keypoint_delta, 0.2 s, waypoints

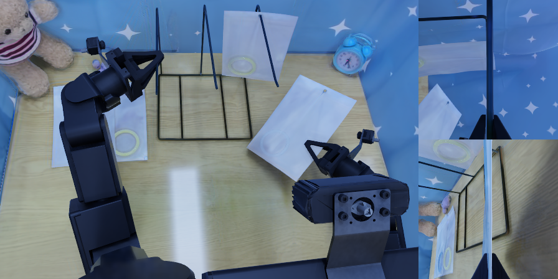R 308 695 307, -58 36 73, 53 85 0, 1. L -55 534 417, 78 -5 62, 1 -100 -9, 5. Camera 810, 8 91 41, 100 -9 0

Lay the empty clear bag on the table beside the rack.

R510507517519506514512499510 L500504500500506501500497499
